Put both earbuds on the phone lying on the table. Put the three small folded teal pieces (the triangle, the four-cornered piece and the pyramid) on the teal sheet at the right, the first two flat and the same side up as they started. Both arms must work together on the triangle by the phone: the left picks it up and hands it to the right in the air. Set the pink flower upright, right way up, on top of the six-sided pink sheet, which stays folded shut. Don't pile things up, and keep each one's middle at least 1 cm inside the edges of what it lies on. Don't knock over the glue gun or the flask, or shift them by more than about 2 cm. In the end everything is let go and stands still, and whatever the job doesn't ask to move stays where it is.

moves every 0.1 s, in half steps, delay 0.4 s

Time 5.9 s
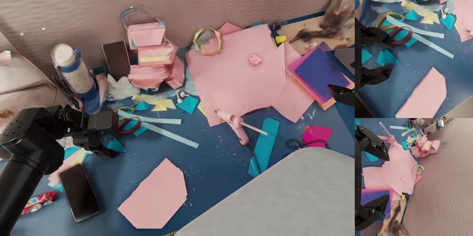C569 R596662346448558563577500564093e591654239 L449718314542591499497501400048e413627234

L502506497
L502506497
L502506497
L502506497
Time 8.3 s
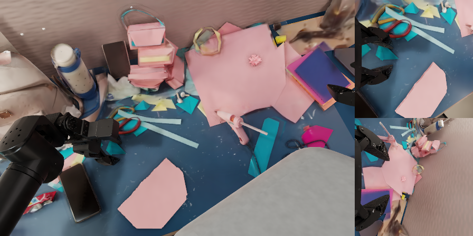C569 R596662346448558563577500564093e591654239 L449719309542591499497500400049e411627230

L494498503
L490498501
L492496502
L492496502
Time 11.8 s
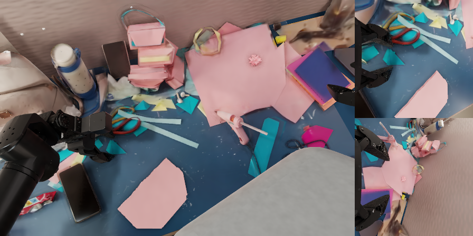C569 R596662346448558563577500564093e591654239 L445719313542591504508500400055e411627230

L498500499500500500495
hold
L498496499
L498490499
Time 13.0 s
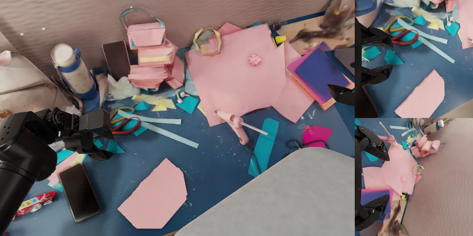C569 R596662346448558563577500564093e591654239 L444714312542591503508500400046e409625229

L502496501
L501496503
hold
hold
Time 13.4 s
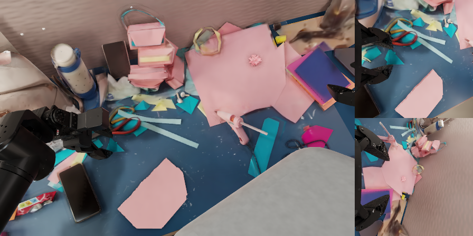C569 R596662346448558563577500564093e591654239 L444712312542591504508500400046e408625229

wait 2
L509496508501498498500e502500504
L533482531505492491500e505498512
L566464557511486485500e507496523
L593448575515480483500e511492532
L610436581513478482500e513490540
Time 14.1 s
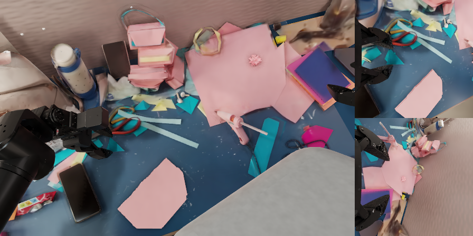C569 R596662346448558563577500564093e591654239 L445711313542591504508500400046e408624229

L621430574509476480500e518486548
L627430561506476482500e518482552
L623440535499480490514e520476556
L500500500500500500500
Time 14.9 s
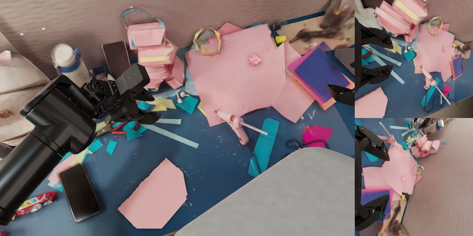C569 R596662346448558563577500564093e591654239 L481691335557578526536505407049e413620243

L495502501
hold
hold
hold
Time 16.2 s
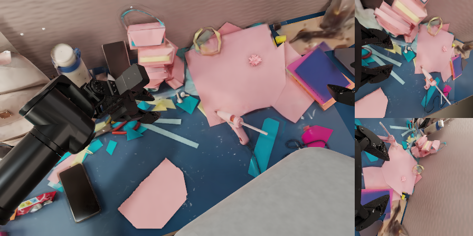C569 R596662346448558563577500564093e591654239 L479692336555578529538507408044e412619242

L436550444517508507500e471494439
L449540445510508506500e478494450
L472524460505506503500e486494469
L490510482e495496488
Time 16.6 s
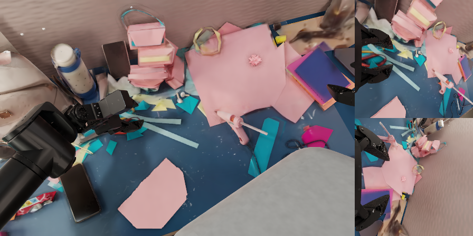C569 R596662346448558563577500564093e591654239 L465701333552576540533525409044e406620232

L499504495
hold
hold
hold
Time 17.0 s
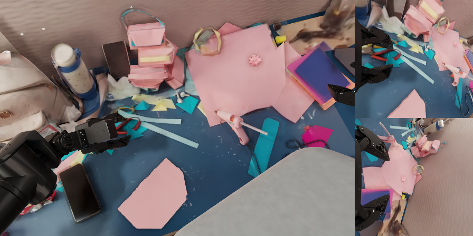C569 R596662346448558563577500564093e591654239 L457707325551575543528533410044e402619223

L500508500498500499512
L500514500496500500512
L503518499494500499509
L503516502
L501510503
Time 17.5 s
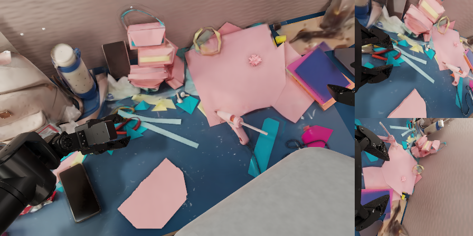C569 R596662346448558563577500564093e591654239 L456708324551574543528533410045e402619223

L501510498
L501512498
L503512499
L503510499
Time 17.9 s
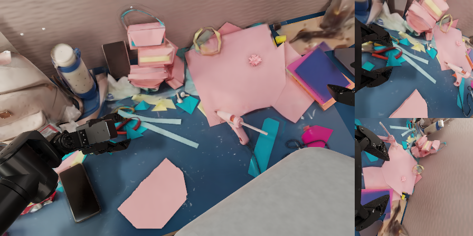C569 R596662346448558563577500564093e591654239 L456711325551575541529530409055e403620224

L503508499
L503508499
L502506501
L503506499
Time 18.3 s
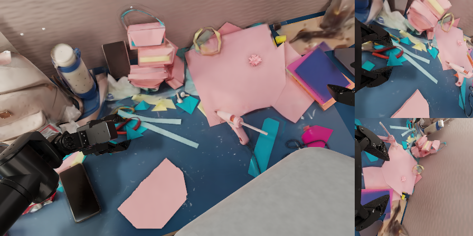C569 R596662346448558563577500564093e591654239 L456713325551575541528530409055e404621225

L503508499
L503508499
L502508501
L502508501
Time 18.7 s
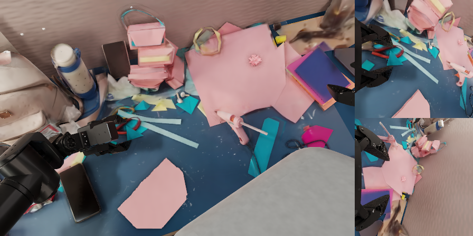C569 R596662346448558563577500564093e591654239 L456714325552575541528530409055e404621225

L503508499
L503508499
L503508499
L503506499
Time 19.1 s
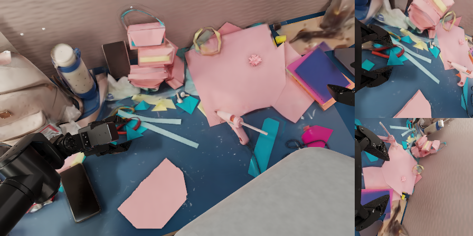C569 R596662346448558563577500564093e591654239 L456716325552575541528530409055e405622226

L501506498
L499506497
L500506496
L500506496
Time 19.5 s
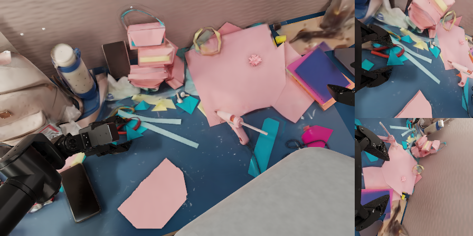C569 R596662346448558563577500564093e591654239 L456716325552575541528530409055e405623226

L500506496
L500506496
L500506496
L500506496
L500506496
L500506496
L500506496
L500506496
L500506496
L499504495497500501495
L500504493497500501495
L500504493498500499491
L499504495498500499494
L499504495497500501492
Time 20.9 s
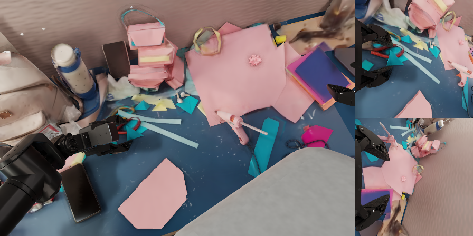C569 R596662346448558563577500564093e591654239 L456716325552575541528530409055e405623226

L498504496499500502494
L498504496500500500495
L498504496
L497498498
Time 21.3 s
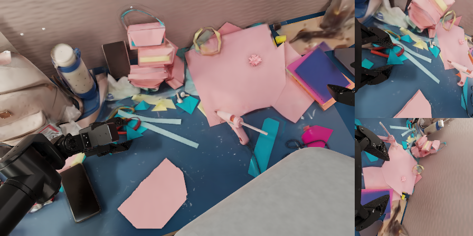C569 R596662346448558563577500564093e591654239 L457716325552575541528530409048e405623226

L497492498499498502506
L498480499
L502468504
L505468508
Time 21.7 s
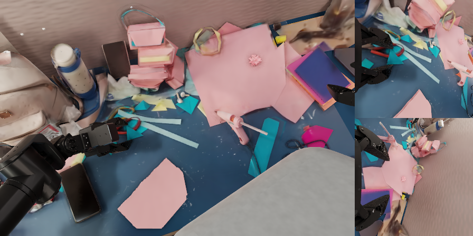C569 R596662346448558563577500564093e591654239 L457716324552575541528530409046e405623226

L502466508
L501464505
L502458508
L505458508
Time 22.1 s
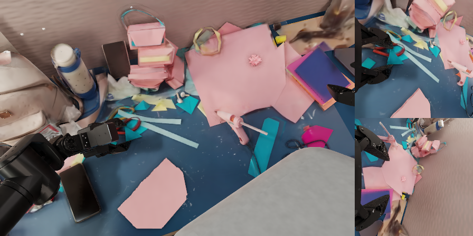C569 R596662346448558563577500564093e591654239 L456714323551576540529529409046e404621224

L505468508
L502480508
L503488506
L503490506
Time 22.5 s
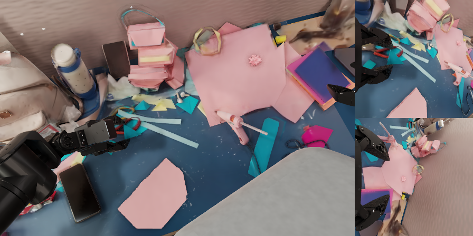C569 R596662346448558563577500564093e591654239 L456709323551576540529529409046e402619223

L503490506
L503490506
L503490506
L501492505
L501496503
hold
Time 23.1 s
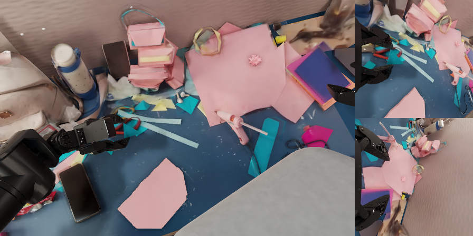C569 R596662346448558563577500564093e591654239 L456707323551576540529529409046e401618223

hold
hold
L509494505499500497500e501500505
L528482519499494495500e505500515
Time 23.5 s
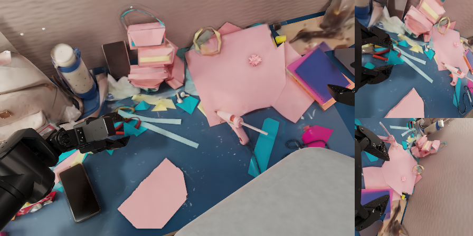C569 R596662346448558563577500564093e591654239 L456706324551575541529530409046e401617223

L555466532497488489500e510500527
L588452536495488485500e513498538
L604446529490488485500e516494549
L616444512486490485500e518490552
L619448491483496490500e520488553
L613458469480500495500e521486554
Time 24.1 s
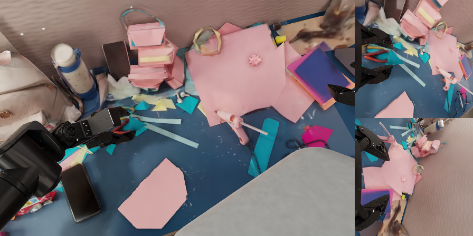C569 R596662346448558563577500564093e591654239 L463701328553574543537525411046e402617227

L602464453479504499500e520484549
L579474444482508503500e517484542
L557480450488508505500e514486531
L533490468492506505500e509490519
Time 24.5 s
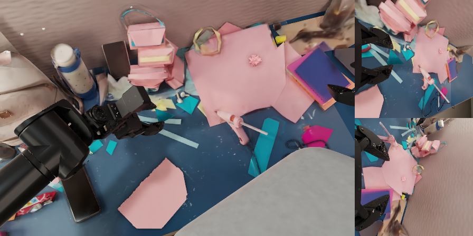C569 R596662346448558563577500564093e591654239 L485691329556574538545510411046e406615237

L514496488e504496509
L504500498
hold
hold
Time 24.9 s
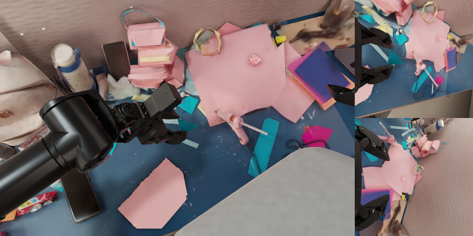C569 R596662346448558563577500564093e591654239 L499686319556578526542500409046e409613244

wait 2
R492498502500498500500e501500503
R470494512501492498500e505498508
R438490522502484497500e509498517
R407486529504476498500e512496523
R380484527505470496500e513494529
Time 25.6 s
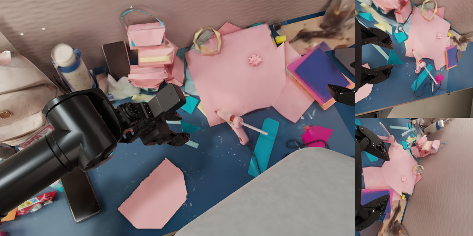C569 R596662346448558563577500564093e591654240 L500686318556579525541500409046e409612245

R359488519503464495500e516492532
R341494506502460492500e518492536
R335506489499458490500e518490536
R334516467497456489500e518488536
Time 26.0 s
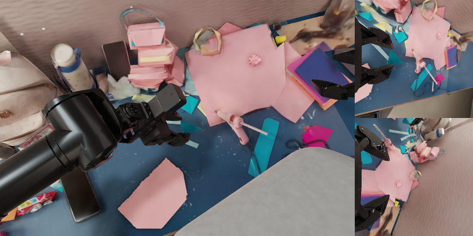C569 R582660350442559557569498573093e593654243 L500686318556579525541500409046e409612245

R342528449496456486500e519488534
R356540429496458484500e519486530
R375550417493460484500e520486528
R396556409493462484500e520486526
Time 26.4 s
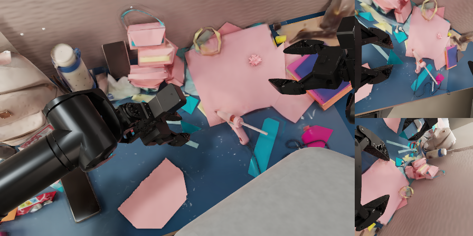C569 R551660350432562540546494588093e597652250 L500686318556579525541500409046e409612245

R419560408491466483500e517486522
R441556412493472484500e515488518
R457548426494478487500e513490513
R473538440494482490500e510492511
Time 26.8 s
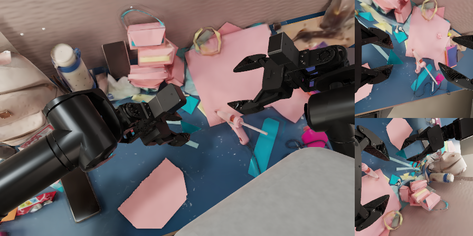C569 R524669336431571517519495598093e600649255 L500686318556579525541500409046e409612245

R485522466497490494500e508494507
R496508486e503498502
hold
hold
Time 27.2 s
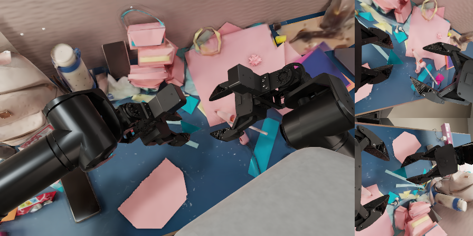C569 R513680320437578501501499600093e603647259 L500686318556579525541500409046e409612245

hold
hold
R496504500500500500460
R491508499500500500460
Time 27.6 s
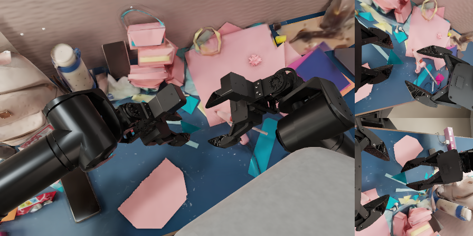C569 R512682317439579499498500600093e604647259 L500686318556579525541500409046e409612245

R487510499500498500460
R487510499500498500462
R488508500500500500477
R490508501500500500487
R493506500500500500495
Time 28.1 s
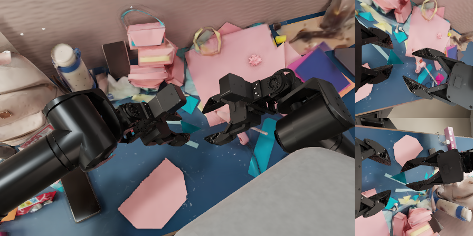C569 R511683317439579499498500600063e603647259 L500686318556579525541500409046e409612245

R493506500
R491506499
R490508501
R490506501
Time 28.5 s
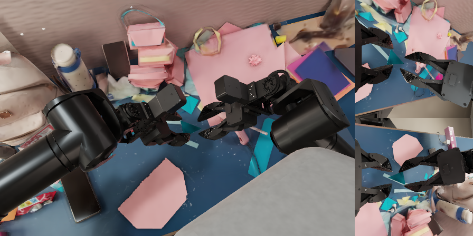C569 R509684317439579498497500600034e602648260 L500686318556579525541500409046e409612245

R491506499
R491506499
R491508499
R490508501
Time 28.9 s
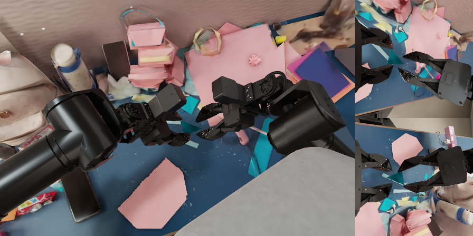C569 R508685317439579498497500600033e601648260 L500686318556579525541500409046e409612245

R491506499
R494504499
R497502501
hold
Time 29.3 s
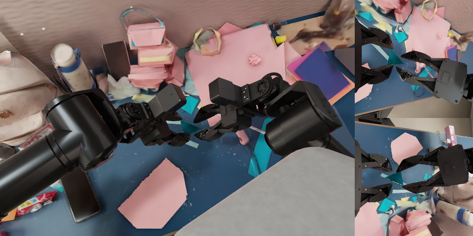C569 R506686317439579498497500600033e600648260 L500686318556579525541500409046e409612245

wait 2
R497500501500500500489
R497500501500500500489
R500500500500500500491
hold
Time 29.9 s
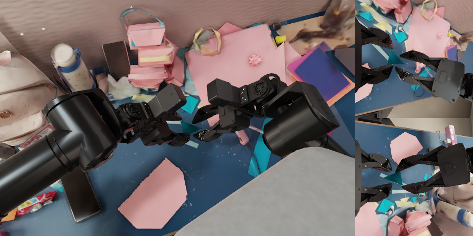C569 R506687316439579498497500600033e600649260 L500686318556579525541500409046e409612245

hold
hold
hold
R500500500500500500493
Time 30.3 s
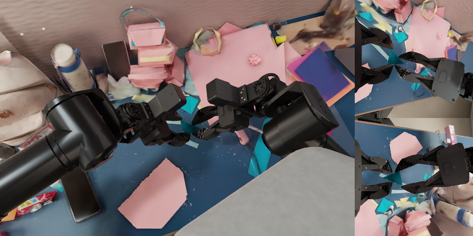C569 R505687316439579498497500600024e599649260 L500686318556579525541500409046e409612245

R500500500500500500493
R500500500500500500493
R500500500500500500504
hold
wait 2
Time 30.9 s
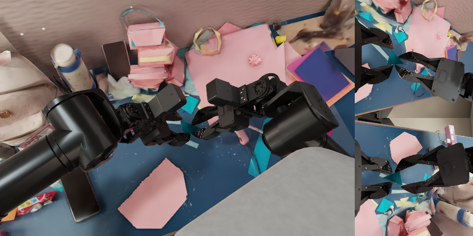C569 R505687316439579498497500600023e599649260 L500686318556579525541500409046e409612245

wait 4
L500500500500500500514
L500500500500500500508
L500500500500500500505
hold
hold
hold
L500500500500500500512
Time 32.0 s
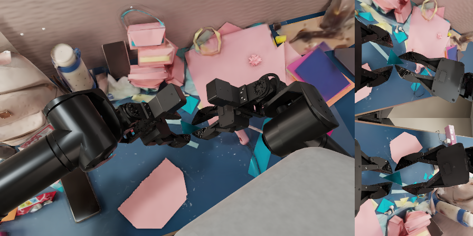C569 R505687316439579498497500600023e599649260 L500686318556579525541500409054e409612245

L500500500500500500512
L500500500500500500509
hold
hold
hold
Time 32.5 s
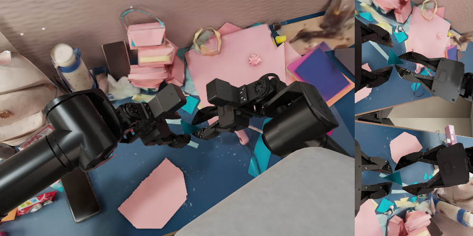C569 R505687316439579498497500600023e599649260 L500686318556579525541500409059e409612245

hold
L495490497
L490478497
L487470499
L487468499
L488470497
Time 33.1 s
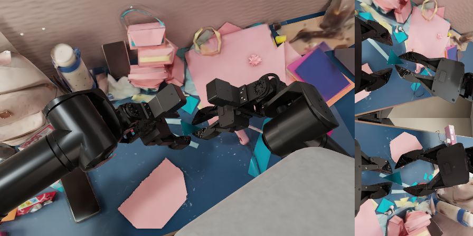C569 R505687316439579498497500600023e599649260 L500686318556579525541500409065e409612245

L488472500
L493482500
L496492502
hold
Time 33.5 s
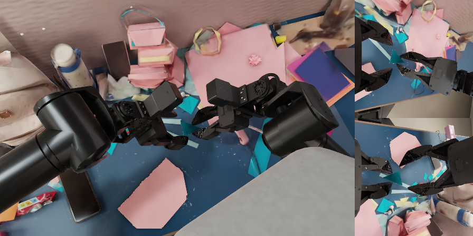C569 R505687316439579498497500600023e599649260 L498681316556579525541500409065e407610244

hold
hold
R518506517e505498499
R563516563501506498500e517492503
